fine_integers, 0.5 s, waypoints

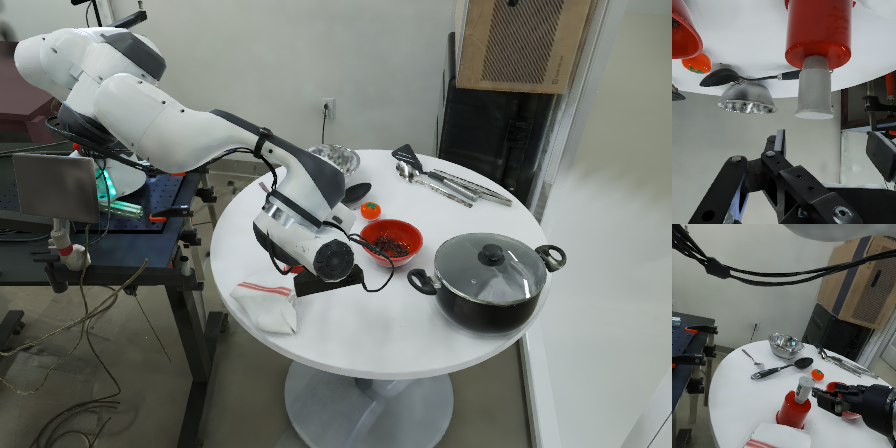R 499 -244 186, -20 85 -49, -97 -25 -4, 66. Camera 562 -1166 924, 1 79 -62, 100 -1 0
49876,-24384,18575,-18071,13630,10173,6553

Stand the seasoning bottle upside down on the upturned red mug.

49873,-24297,18788,-18120,13613,10146,6563
